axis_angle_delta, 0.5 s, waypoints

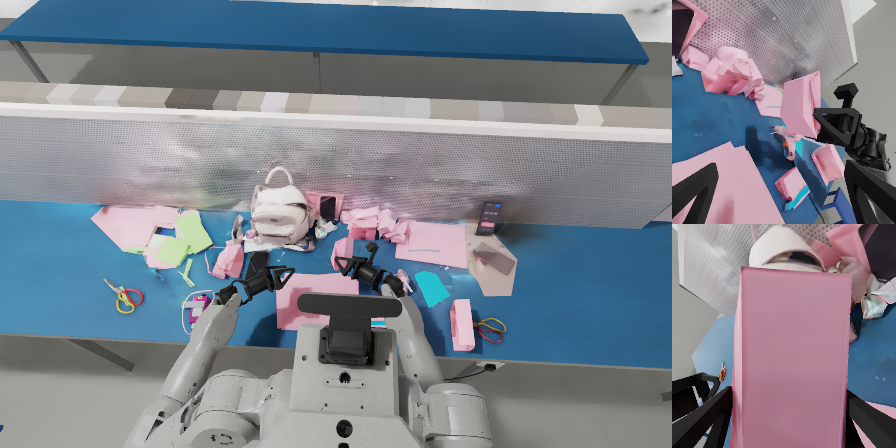R 539 5 220, 60 77 -22, 43 -54 -72, 71. L 479 196 239, 58 -81 -10, -50 -45 74, 89. Camera -94 18 1376, 56 1 -83, 4 -100 1

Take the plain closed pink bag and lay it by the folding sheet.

right position: -4.5 4.8 3.8; rotation: 0.78 -0.04 0.63 29.3; gripper: 2.9
left position: 1.4 -6.1 2.1; rotation: -0.96 -0.03 -0.26 27.0; gripper: 9.0
